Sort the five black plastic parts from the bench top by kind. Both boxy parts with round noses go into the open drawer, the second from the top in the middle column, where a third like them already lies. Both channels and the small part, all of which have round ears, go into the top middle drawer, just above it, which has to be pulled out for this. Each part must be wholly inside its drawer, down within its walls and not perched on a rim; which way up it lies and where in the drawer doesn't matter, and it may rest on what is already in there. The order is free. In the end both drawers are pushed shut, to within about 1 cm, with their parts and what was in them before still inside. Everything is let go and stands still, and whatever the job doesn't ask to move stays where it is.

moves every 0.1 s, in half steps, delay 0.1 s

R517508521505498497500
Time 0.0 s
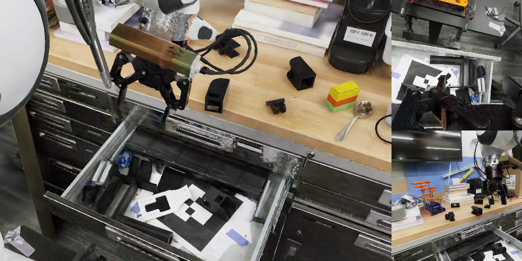C547 R470633387469591473408478532083e450526301

R536514540507496493500
R565526573514492486500
R592534598517488482500
R610542613520484479500
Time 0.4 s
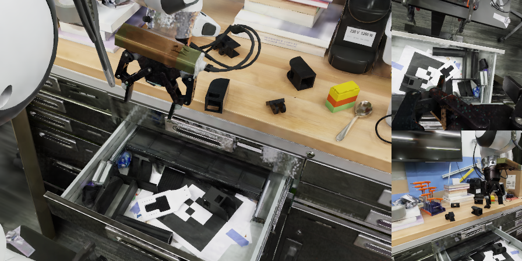C547 R473634391472593477407480531083e450526303

R618546622520484477500
R622548627520482477500
R619546628520482477500
R616544626520482477500
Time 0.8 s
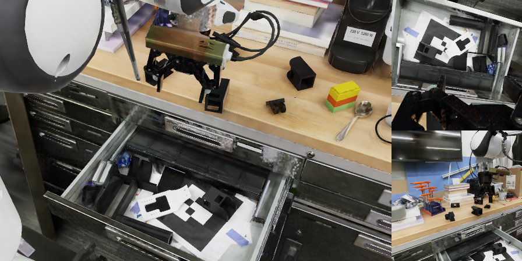C547 R491641410486598489403489522083e456530315

R612542621518484479500
R595534600515486482500
R580528584513488484500
R554516553508490489500
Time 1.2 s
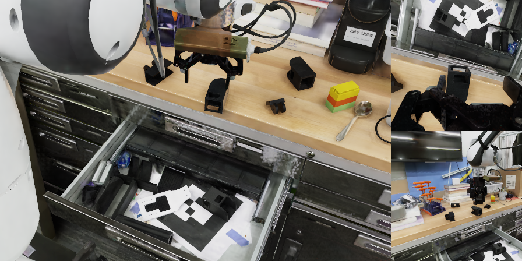C547 R505647426496600498401497516083e461535326

R534508530503492492500
R520500515501494496500
R515496508
R514496504
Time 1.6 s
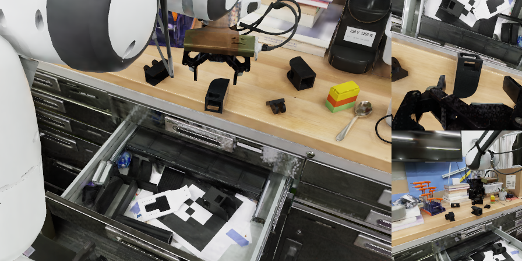C547 R509649431499600500401499514083e462538330

R512498502
R510500502
R506502501
hold
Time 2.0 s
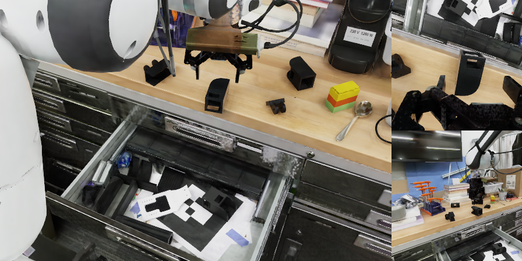C547 R510648432500600500401500513083e463538330

hold
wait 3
R496518499500510500500
R495538503500518500500
R495562505500520500500
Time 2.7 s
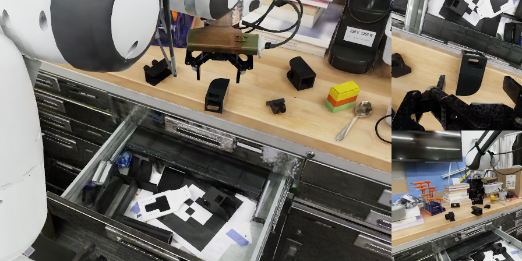C547 R511650432500600500401500513083e463539331

R493578507500520500500
R493580507502516500500
R491574505502512498500
R491548503502510498500
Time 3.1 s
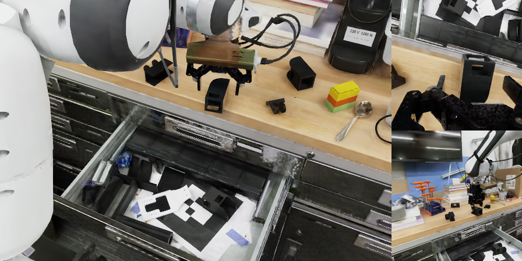C547 R511660432500600499402500518083e465542335

R490524500502510498500
R490506500504508499460
R490498500504508499460
R490498498504508499460
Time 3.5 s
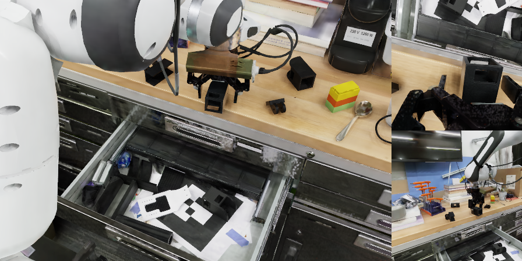C547 R511665433500600499402500519075e466544338

R490498496502508500460
R489500494502506500460
R491498494502504500460
R493498493502502500460
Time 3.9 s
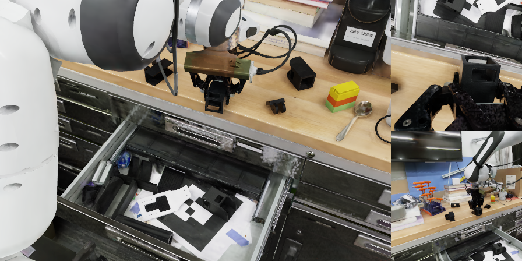C547 R511665433501600499402501522045e465544338

R493498495500502502460
R495470491500502502460
R499442492
R506430460500506502490
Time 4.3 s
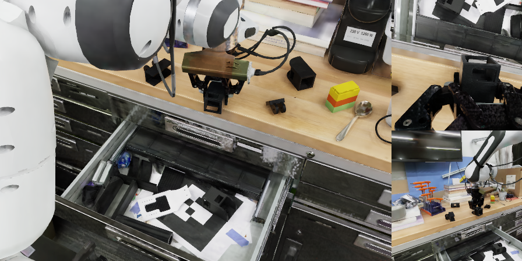C547 R510663433501600500403501523045e464542336

R510430427500510502490
R517452379498514502490
R518474347497518504490
R517512333495518503490
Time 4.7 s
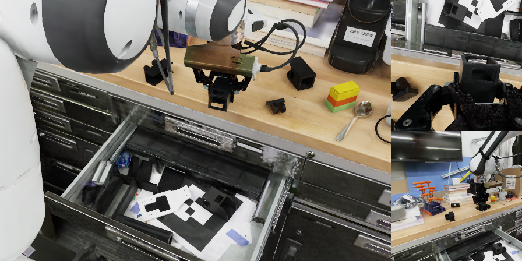C547 R513655423502600500404501528045e462537328

R516538334498516502490
R510572350498512500490
R506594363496508499490
R503610379496504497490
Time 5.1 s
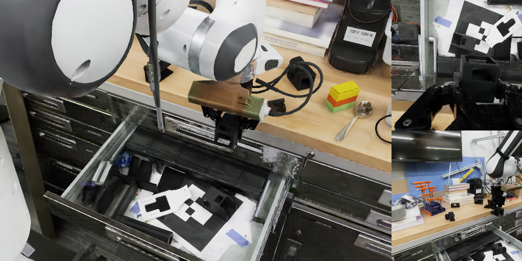C547 R516662399500600498408501538045e461532318

R505618389494502497490
R511622394494498497490
R516626399492498497490
R521632404492496497490
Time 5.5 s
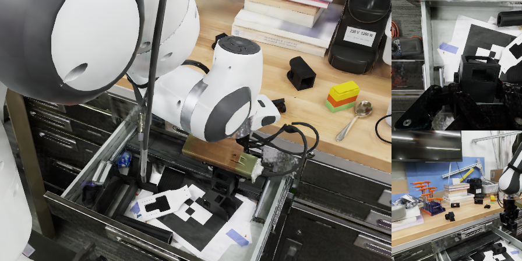C547 R514680380500600496410501544045e463533318

R522638410492496497490
R523646435494494497490
R521652459496492499490
R518638487498492500490
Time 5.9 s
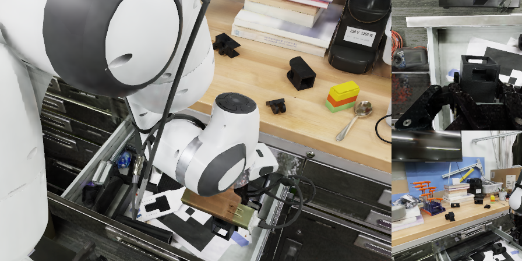C547 R515699365501600493411504545045e470539326

R515622506500492502490
R517602521500492502490
R520588527502494502490
R520562527502494502490
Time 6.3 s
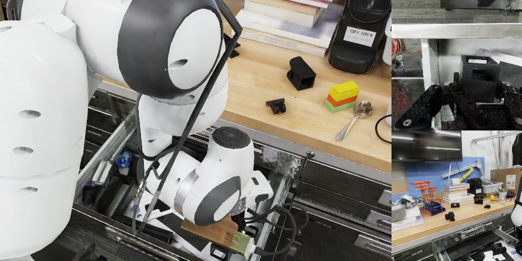C547 R515715361502600491411506545045e478549336

R518542525502494502490
R517526523502494502520
R514518525502494502520
R513514522502494502520
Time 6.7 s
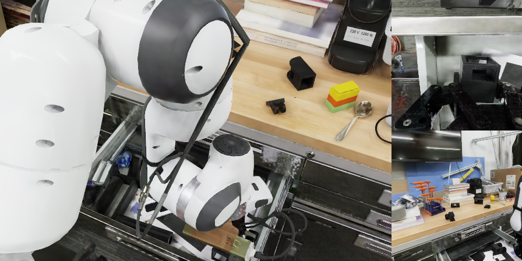C547 R515720362502600491411506545048e481553340

R513514522502494502513
R510516516501494504505
R507514509
R502510502
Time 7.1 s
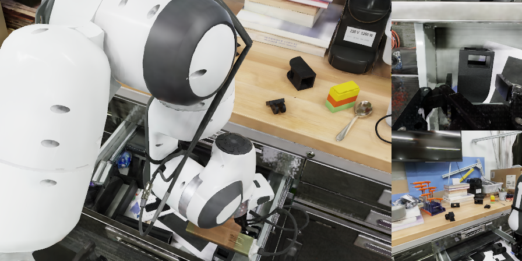C547 R517721364502600492410505543065e482554340

R500504498
R496498499
R496496499
R496494499
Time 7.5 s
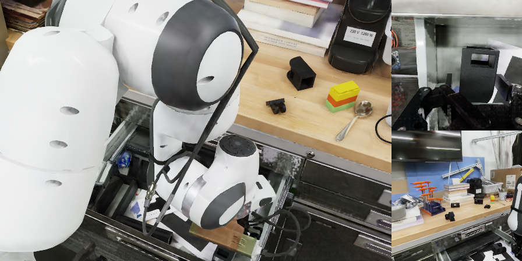C547 R517722364501600492409504542065e483556341

R498494498
R498494498
R498494498
R498494498
R498494498
R498494498
R497468495502502500500
R495440493504502503500
R497396495507498505500
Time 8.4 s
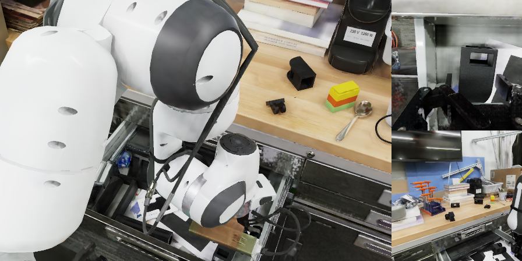C547 R517721365501600492409504542065e482554339

R498360500509496507500
R514344525510488504500
R527340549508480499500
R535350570507474495507
